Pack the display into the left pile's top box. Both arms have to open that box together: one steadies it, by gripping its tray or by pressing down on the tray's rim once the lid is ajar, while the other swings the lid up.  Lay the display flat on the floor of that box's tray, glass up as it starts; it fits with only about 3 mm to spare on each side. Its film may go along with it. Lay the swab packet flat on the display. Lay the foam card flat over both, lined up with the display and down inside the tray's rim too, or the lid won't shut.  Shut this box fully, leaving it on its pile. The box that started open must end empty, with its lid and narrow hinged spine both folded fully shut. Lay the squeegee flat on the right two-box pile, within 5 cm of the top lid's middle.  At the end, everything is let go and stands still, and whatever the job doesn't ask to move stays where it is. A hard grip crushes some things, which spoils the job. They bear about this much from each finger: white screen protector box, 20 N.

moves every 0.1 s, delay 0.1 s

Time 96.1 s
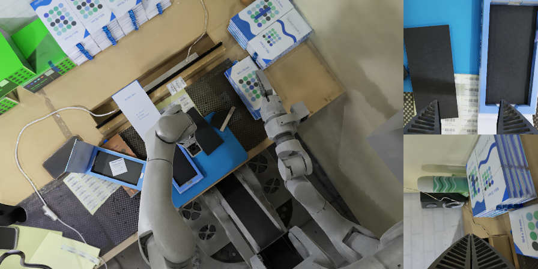C582 R546809343477535591508594466000e610799196 L482837298495600506419500442084e487708224

L521505511
L515509508500498500500
L511511507500497500500
L510511505
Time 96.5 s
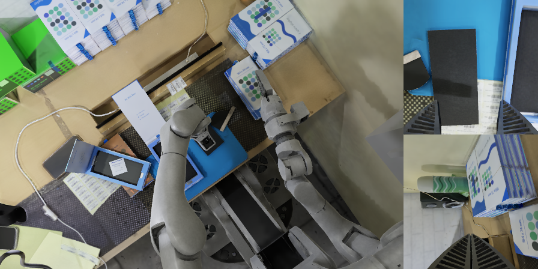C582 R546809343477535591508594466000e610799196 L490840302495600506421500439084e493712227

L509510504501498500500
L506508503
L505506503
L505505503
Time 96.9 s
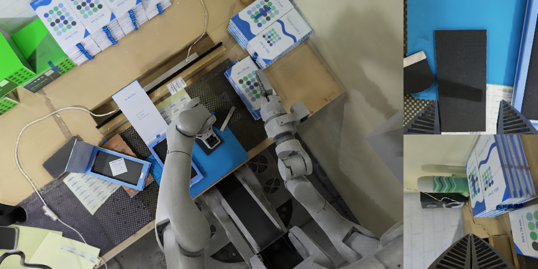C582 R546809343477535591508594466000e610799196 L493843303495600506423500437084e495714228

L505505503500499500500
L504504503
L504504502
L504504501
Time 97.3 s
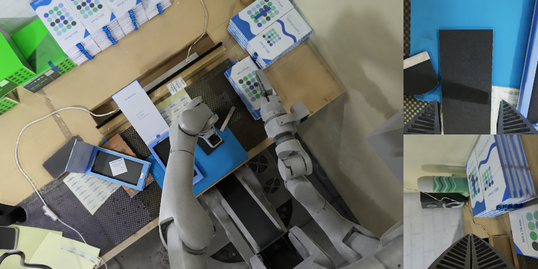C582 R546809343477535591508594466000e610799196 L495845304495600506423500436084e497716229

L502503501
hold
hold
hold
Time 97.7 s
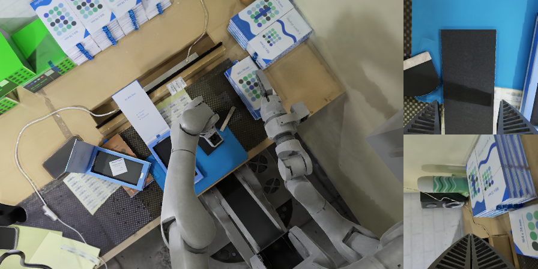C582 R546809343477535591508594466000e610799196 L495846304495600506423500436084e498717229

hold
L501503499
L502506499
L502505499
L500505500
L499505501
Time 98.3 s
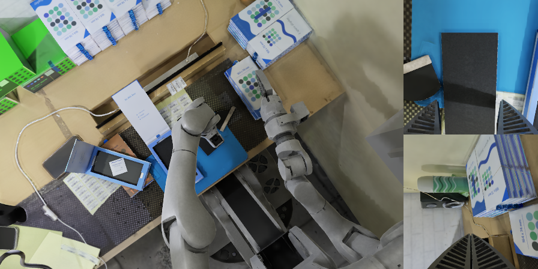C582 R546809343477535591508594466000e610799196 L496847304495600506423500436084e498718229

L498505501
L499505501
L499506501
L499505500
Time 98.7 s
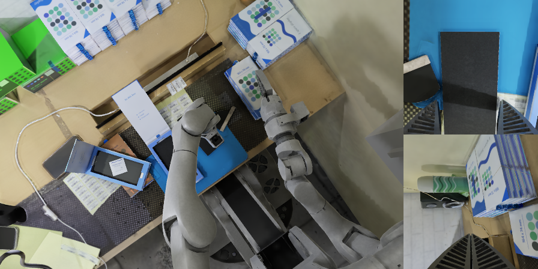C582 R546809343477535591508594466000e610799196 L496849304495600506423500436084e498719229

L499503500
hold
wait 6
L499500500500500500495
L499500500500500500495
